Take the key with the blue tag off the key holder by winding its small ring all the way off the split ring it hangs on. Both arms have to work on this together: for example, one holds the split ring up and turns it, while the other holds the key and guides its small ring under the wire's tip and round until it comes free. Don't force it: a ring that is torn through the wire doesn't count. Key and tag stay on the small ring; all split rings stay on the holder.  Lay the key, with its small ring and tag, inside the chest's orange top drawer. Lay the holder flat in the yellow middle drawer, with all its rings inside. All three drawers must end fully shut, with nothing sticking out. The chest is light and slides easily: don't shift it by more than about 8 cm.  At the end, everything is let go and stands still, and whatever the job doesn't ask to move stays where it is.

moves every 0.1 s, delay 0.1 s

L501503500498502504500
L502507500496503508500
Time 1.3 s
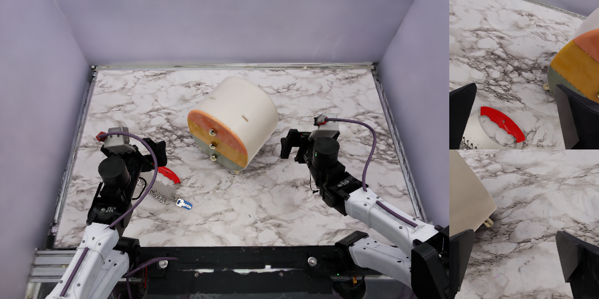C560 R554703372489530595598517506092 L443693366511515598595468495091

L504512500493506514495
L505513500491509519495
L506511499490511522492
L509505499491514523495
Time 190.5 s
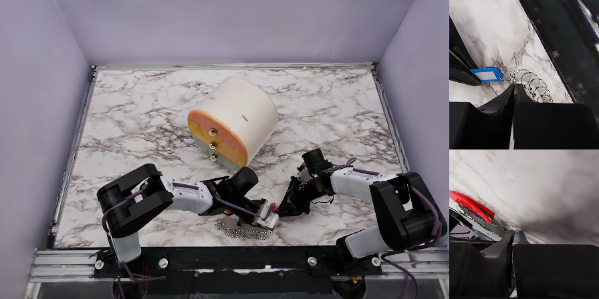C560 R539738326440580498574554459004 L533733315578552466455510411004

R501502502498501493497 L502504501502499503500
R502503502498501493497 L502503502502499503500
R503504501498501493497 L503503503502499503500
R503504501498501493497 L504503503503499503500
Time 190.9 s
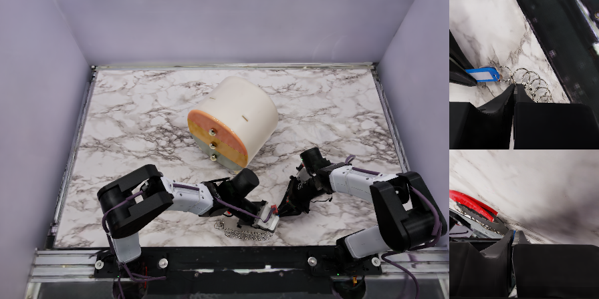C560 R539737325442582496575551459004 L533733314577554466455509411004

R503504502498501492497 L505503503503499503500
R503504503498501492497 L505503503503499503500
R503504503498502492497 L505503503503499503500
R503505503498502493497 L505503503503499503500
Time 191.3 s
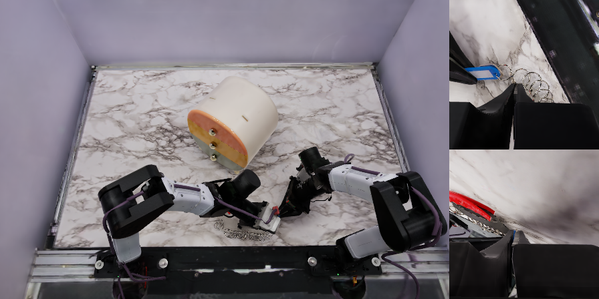C560 R539737325445583494577548459004 L533734313577555467455510411004

R502505503499502494497 L504502503502499503500
R502504503499501495497 L503502503502499502500
R501504504499501495497 L503502504
R501503503499501496497 L503501504
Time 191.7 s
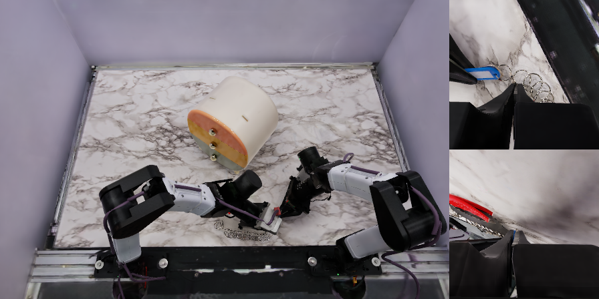C560 R540738325448585494579545458004 L534734313576556468455510411004

R501503502 L503501503
L502500502
L501500502
hold
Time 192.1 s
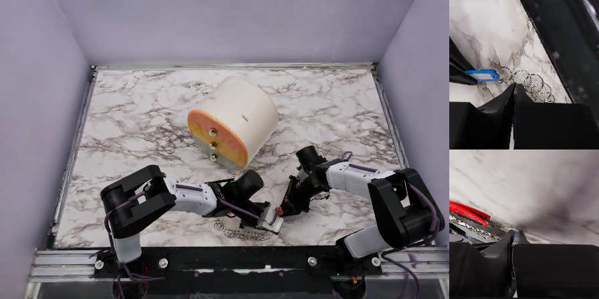C560 R540738326450587494579542457004 L534735314575558469455510411004

hold
hold
hold
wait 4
L500500501500500500514
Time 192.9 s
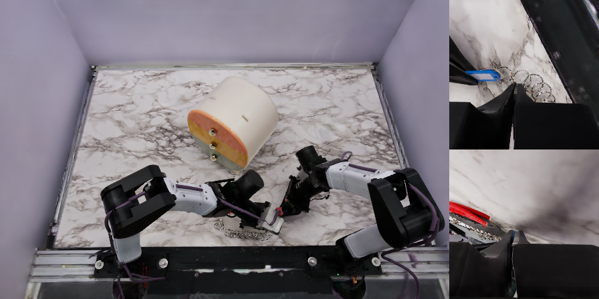C560 R540738326451587494580542456004 L534735314575558469455511411004

R499499499 L500500501500500500511
L501500500501499502508
R497499499500498501497 L501500499501498504500
R497499499500497501497 L501499500502496508500
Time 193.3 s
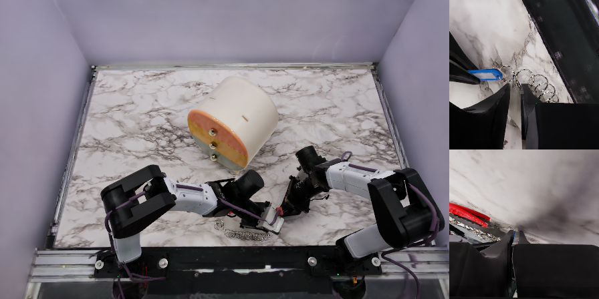C560 R540739325451587493580542457004 L534735314575558470456511411015

R497499500500495501497 L501499499503495511500
R497498501500494501497 L501499498503493514500
R497497501501493501497 L500499498503492515500
R497497501501493501497 L499500498502491516500
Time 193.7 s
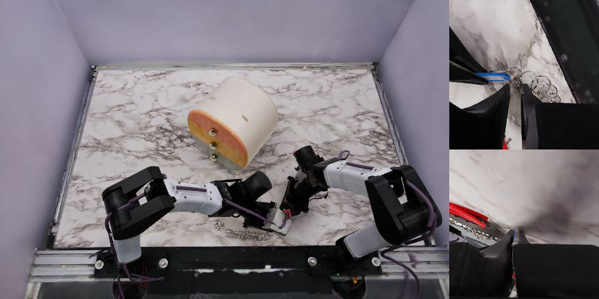C560 R540739325452587491582541459004 L536734315571566476458512410015

R497497501501493501497 L497502498502490517500
R497498501500493501497 L496503498502490518500
R497498500500493500497 L495504498502489518500
R497497500500492500497 L494504497502489518500
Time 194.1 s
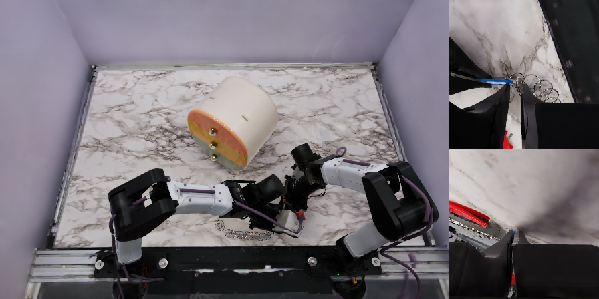C560 R539739326453587489584541464004 L538734315562577484462511408015

R497497500500492501497 L494503497502489517500
R498497501501493501497 L495502497503489517500
R498498501501493501497 L495502498503489516500
R498497501501493501497 L495502497503489516500
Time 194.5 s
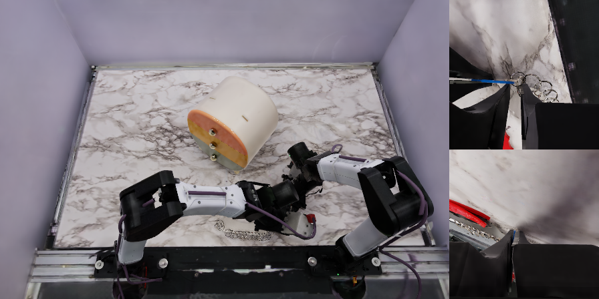C560 R538739326454588485586540470004 L538735316550586493468510406015

R497497501500493500497 L495502498503489516500
R497497501500493500497 L495502498503489516500
R497497501500493500497 L495502497503489516500
R497497501500493500497 L495501497504490515500
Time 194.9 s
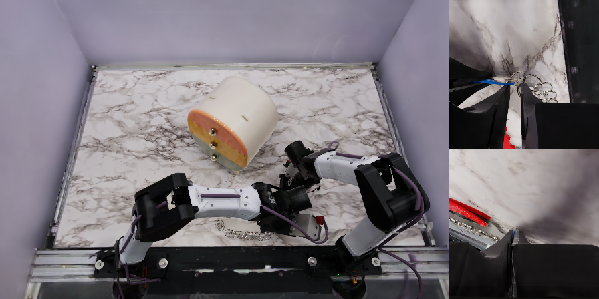C560 R538739326455588482588540475004 L538736316536593500474511404015

R497497501500494500497 L495501496504490515500
R497497501500495501497 L496500496503491512500
R498497501500496501497 L496501496502492510500
R497497501500497501497 L496501496501493507500
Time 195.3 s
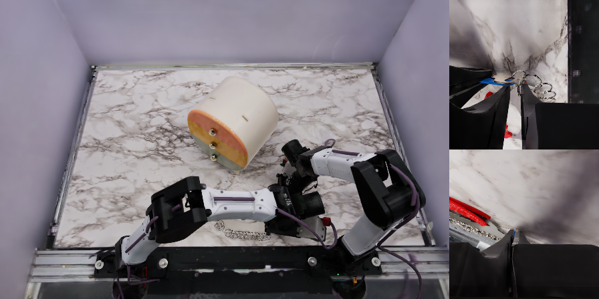C560 R538739326457588480590539480004 L538736316522597507479512403015

R497497501500497501497 L497500496501494505500
R498497501 L497500496500496503500
R499498500 L499499495500497502500
R499498499 L500499495
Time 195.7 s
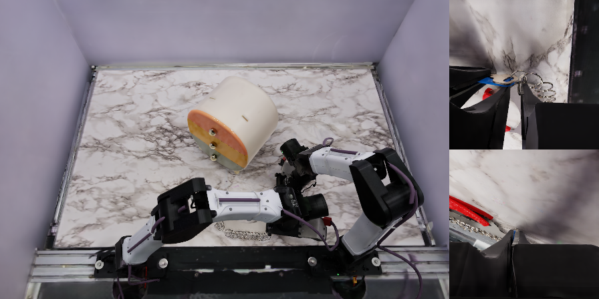C560 R537739326457588479590540483004 L538736317517598510482513403015

L500499495
L500500495
L500500497
hold
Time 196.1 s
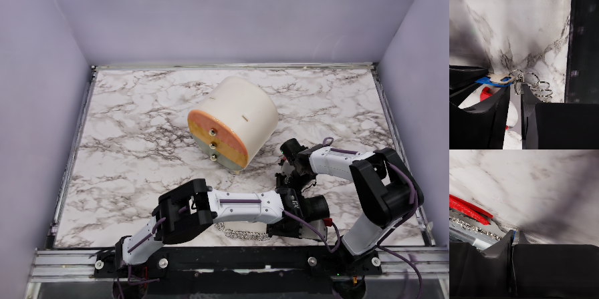C560 R537739326458588478590539483004 L538736316516598510483513402015

hold
hold
L500500498500500499495
L500500498500500499495
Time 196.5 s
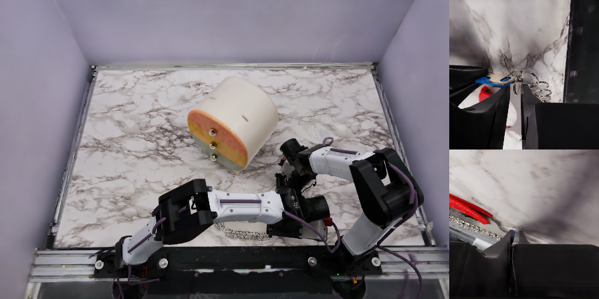C560 R537739326458588478590539483004 L537736316516598510484513402015

L500500497500500499495
R499500502 L500500496499500499495
R499500502 L500500495499500499495
R499500502 L500500495499501499495
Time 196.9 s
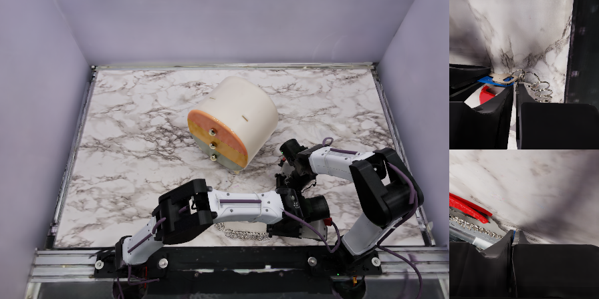C560 R537738325458588477591539483004 L537736316515598511484513402006

R499500503 L500500495
R499500502 L500500495
R499500503 L500500495
R499500503 L500500495499501499507
R499500502 L500500496
R499500503 L500500496
R499500503 L500500496
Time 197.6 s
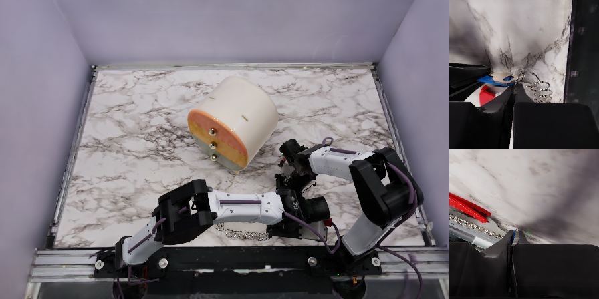C560 R537738325458588477591539483004 L537736316515598511484514402004

R500500503 L500500496
R500500503 L500500497
R500500503 L500500497
R500500503 L500500497
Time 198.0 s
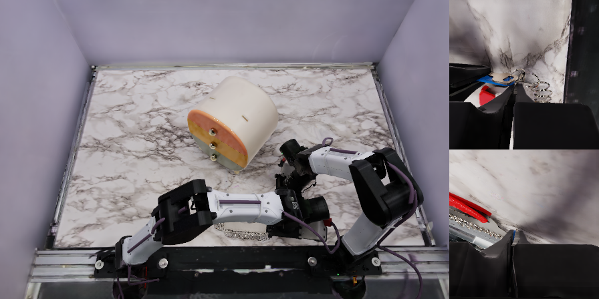C560 R537738325458588477590539483004 L537736316516598511484514402004

R499500502 L500500497
R499500502 L500500497
R499500502 L500500497
R500500502 L500500497
R499500502 L500500497
L501500497
L500500497
L501500497
R500500502 L500500497
L500500497
L500500497
L501500497
L501500497
L501500497
L501500497
L501500497
L501500497
L501500497
L501500497
L501500497
L501500497
R500499498 L501500498
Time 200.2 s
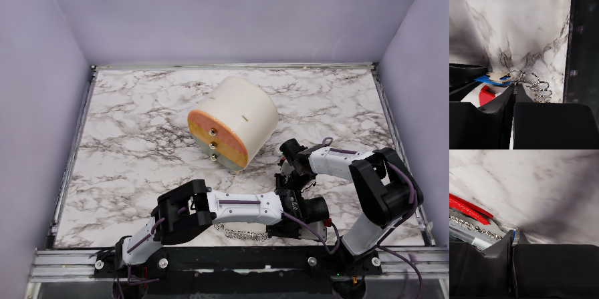C560 R537739326457588478590540484004 L537736316516598511484514402004

R501499498 L501500498
R501499498 L501500498
R501499498 L501500498
R501499498 L501500498
R502499498 L501500498
R503499499 L501500498
R504499499 L501500497
R504499499 L501500497
R505500500 L501500497
R504500499 L501500497
R503500500 L500500498
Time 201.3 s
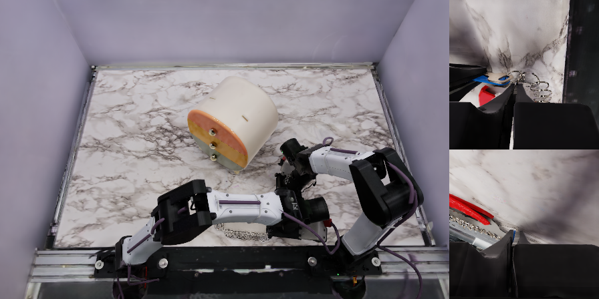C560 R537739326457588478590540483004 L537736316516598511484514402004

R503500499 L500500497
R503500500 L500500497
R502500499 L499500498
L499500498
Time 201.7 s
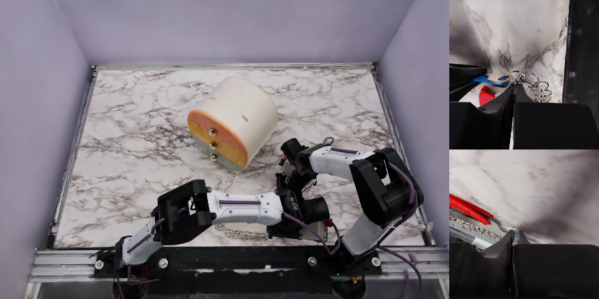C560 R538739326457588478590540483004 L538736315517598511484514402004

L498500498
L498500498
L498500498
L498500498
L497500498
L498500498
L497500498
L497500498
R500500500500500498497 L497500498
R500500500499500495497 L497500498
R500500501499500491497 L497499499
R500501501499500487497 L497498499
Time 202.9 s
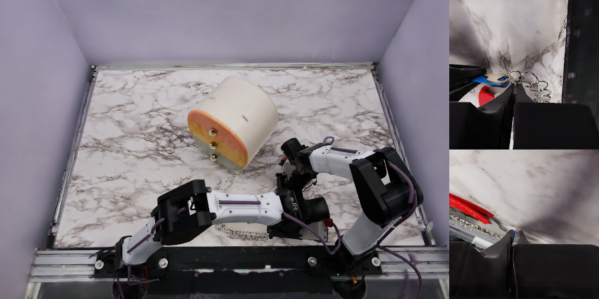C560 R538738326458588477591539483004 L538736315518598510484513402003

R501502500498501483497 L497497500
R501502500498501482497 L497496500
R502502500498502483497 L497496500
R502502500499503486497 L497496501
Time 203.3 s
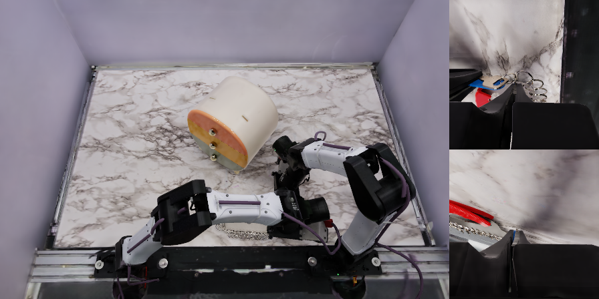C560 R538738326468591474595529485004 L538736315517598510484513402003

R503502501500503489497 L498496501
R503502501501503493497 L498496501
R502502501502502495497 L498496501
R502501501502502496497 L498496501
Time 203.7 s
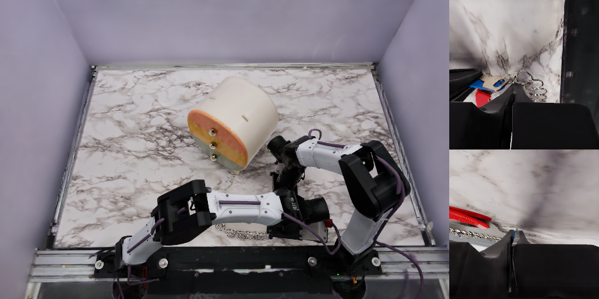C560 R537738326476593472597520483004 L538736315517598510484513402003

R502502501502501496497 L499496501
R502501501502501496497 L499496501
R502501501502500497497 L500496501
R502501501 L500496501
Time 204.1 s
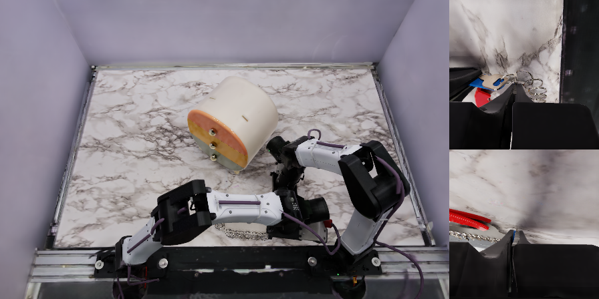C560 R537738326478594473597518482004 L537736315516598509484512402003

R502500501 L501497501
R502500501 L502497502
L502497502
L502498502
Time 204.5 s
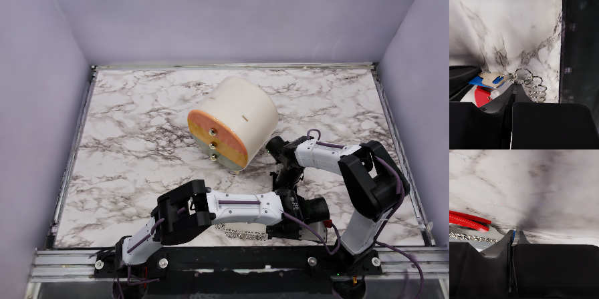C560 R537738326479594473597516481004 L537736314516598509484512402003

L501499502
L501499502
L501499502
L501499501
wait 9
L500500501500500498500
L500499501500500497500
L500499501499501493500
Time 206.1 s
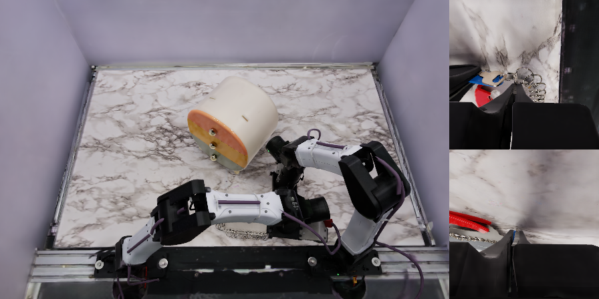C560 R538738326479594474597516482004 L537735314517598509484512402003

L500500501499501491500
L500500501498502488500
L501501501497502488500
L501502501496502488500
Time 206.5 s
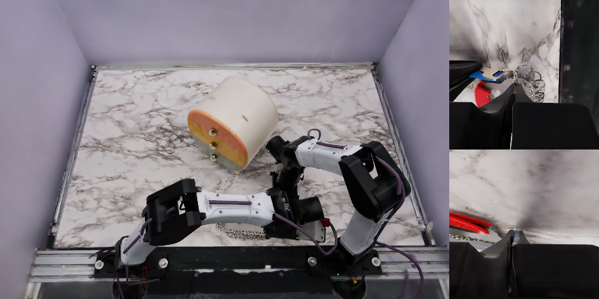C560 R538738326479594474597516482004 L537734314525596511485515402003

L502503500495503488500
L502503500495504488500
L502503500496504487500
L502503500496504489500
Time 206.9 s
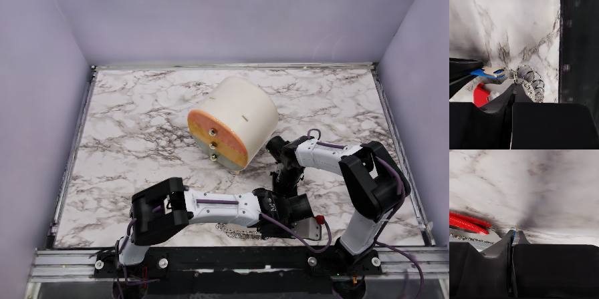C560 R538738326479594474597516482004 L536733314536593509487515402003

L502503500496504491500
L502503500496504494500
L502504500497504496500
L502503500497504497500
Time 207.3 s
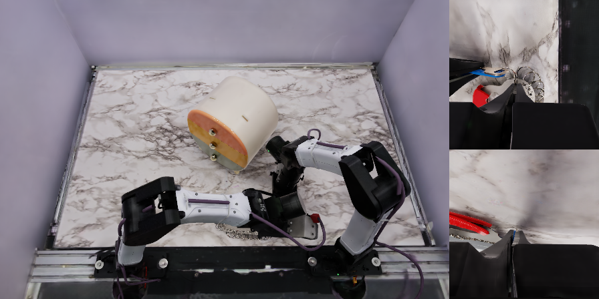C560 R538738326479594474597517482004 L536733314543590507487514402003

L502503500497503498500
L501503500497503498500
L501503500498503499500
L501502500
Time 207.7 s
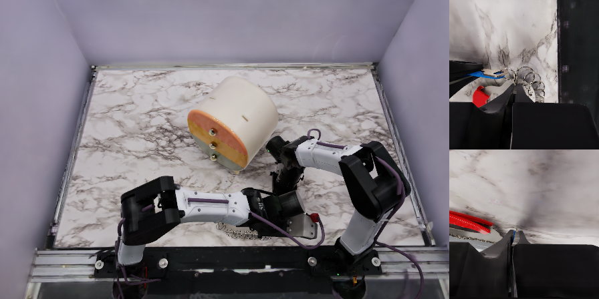C560 R538738326479594474597517482004 L536733314545589505486513402003

hold
hold
hold
hold
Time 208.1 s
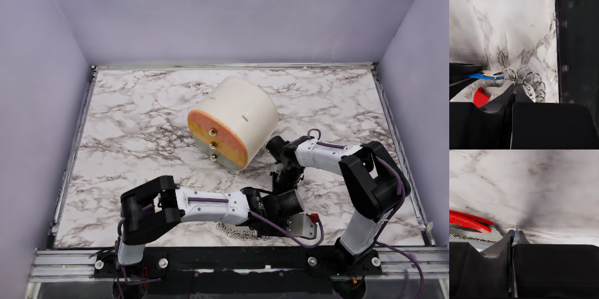C560 R538738326479594474597517482004 L536733314545589504484512402003

L500501500500500498500
L500501500500500497500
L500500500499500494500
L500498500499500492500
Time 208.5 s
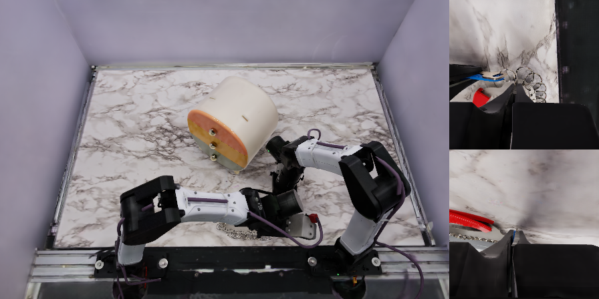C560 R538738326479594474597517482004 L537734314547588504484512402003

R499501501 L499497500498501490500
L499497500498501489500
L500497500498501489500
L500498499498501490500
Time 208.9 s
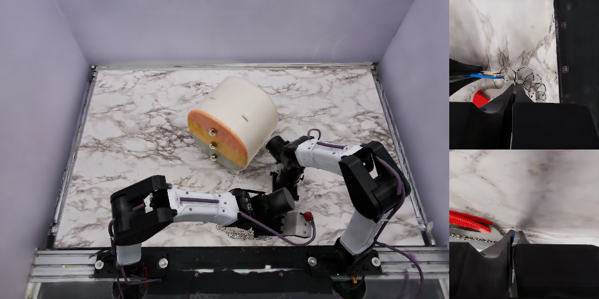C560 R538738326479594474597517482004 L536733314556583502485512402003

L500498499499501492500
L500498499499501493500
L501499499499501495500
L501499499499501497500
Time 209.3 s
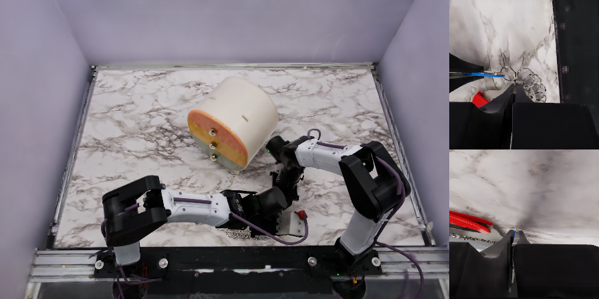C560 R538738326479594474597517482004 L536733314562578501485513402003

hold
L501498499
L500499498
L500499498
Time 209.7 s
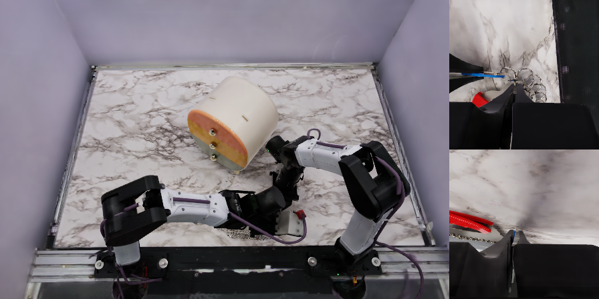C560 R537738327479594474597517482004 L536733314563577500485513402003

L500498499
L501498499
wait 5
R500500502
R500500502 L500499499
R500500503
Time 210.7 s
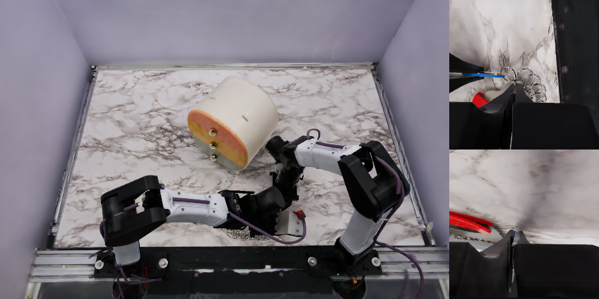C560 R537738326479594473597516482004 L536733314564577500485513402003

R500500503 L500500499
R500500503 L500500500499500498500
R500500503 L500500499499500497500
R500500503 L500500499499501494500
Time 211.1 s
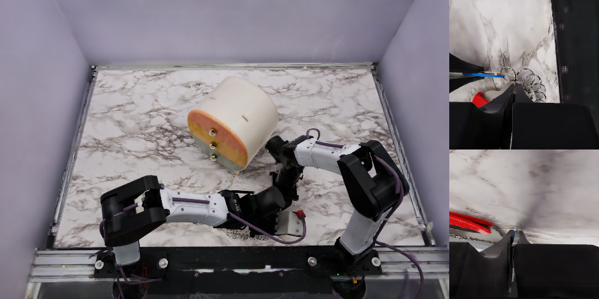C560 R537738326480594473597516482004 L536733314564577500485512402003

R500501503 L500500499499501491500
R499501502 L501501498498502489500
R499501502 L501501498498502488500
L502501497497502490500
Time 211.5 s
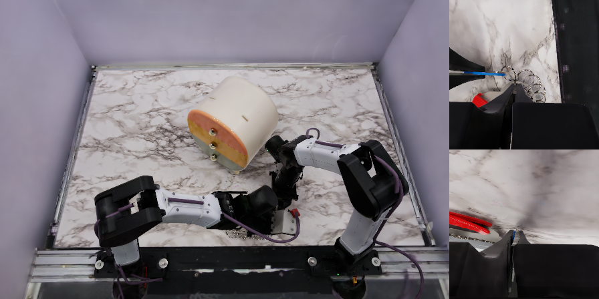C560 R537738327479594473597516482004 L535732315570571499485513402003

L502501497498502492500
L502500497498501495500
L502500497498501496500
L502500497498501497500
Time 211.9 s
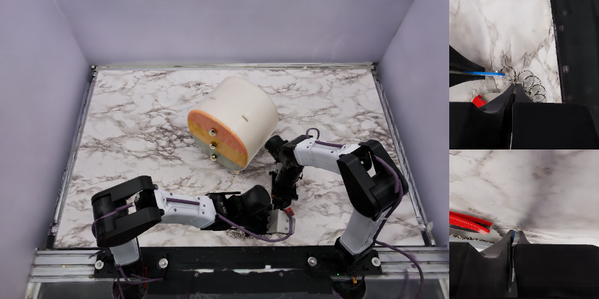C560 R537738327479594473597516482004 L535732315575567498485513402003

L502500497
L502500497
L502500497
L502500497
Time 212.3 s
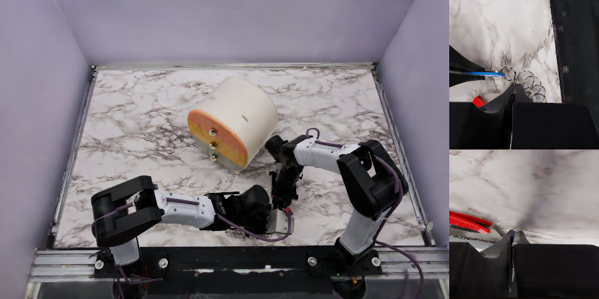C560 R537738327479594473597516483004 L535732315576565497485513402003

L502500498
L501500498
L501500498
L501500498
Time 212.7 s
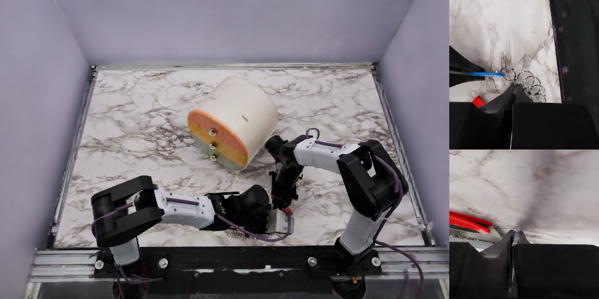C560 R537738327479594473597516483004 L535732315576565497485513402003

L501501498
L501501498
L501501498
L501501498
L501500498
L501500498
R499500501501501501497 L501500498
R499501501501501502497 L501499498499501498500
L501498498
R499501501501501503497 L501498498
R499501501501501503497 L501497498499501498500
R499501501501501504497 L500497498
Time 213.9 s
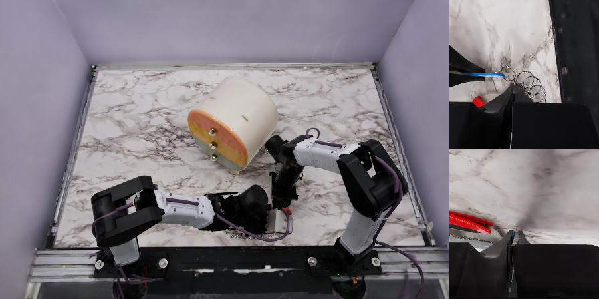C560 R537738327479594473597517483004 L535732315577564497485513402003

R499501501501501504497 L501497498
R499501500501501503497 L501497498
R499501500501502503497 L501497498
R499501500501502503497 L500497498
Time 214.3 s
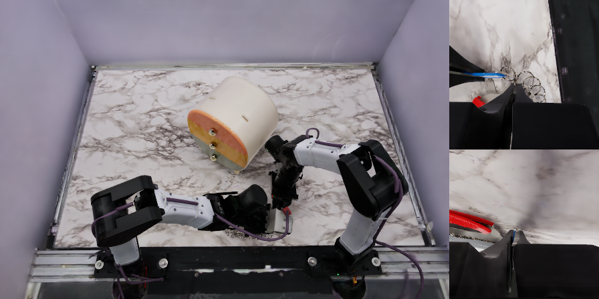C560 R537738327479594473597517484004 L535732315577563496485512402003

R499501500501502503497 L500497498
R499501501501502503497 L501497498
R499501501501502503497 L500498498
R499501501501502503497 L501497498
R499501500501502503497 L501497498500500498500
R499501500501502504497 L501496498
R499501500501502505497 L500496498499500497500
R499501500501502506497 L501495498499501497500
R499501500502502507497 L501494498499501496500
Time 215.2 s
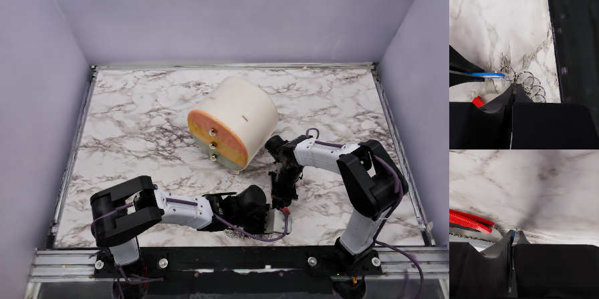C560 R537738327478593472597519484004 L535732315578562496486512402003

R500501500502502508497 L501493499499501496500
R500501500503502507497 L502492499499501496500
R500500501503501506497 L503492500500501496500
R500499502504501505497 L503492500500500496500
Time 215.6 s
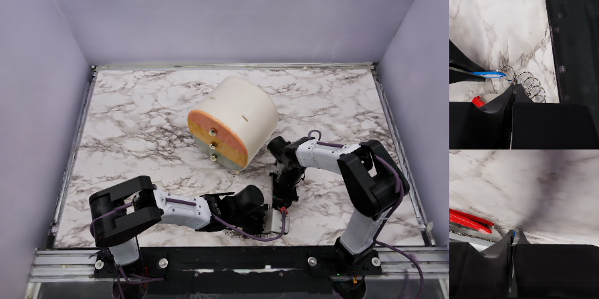C560 R536739326473592472596522483004 L534732314579561495485511402003

R501499502503501504497 L503492500500500496500
R501499502503501504497 L503492500500500497500
R502499502503501503497 L504493500
R502499502503501503497 L504493500
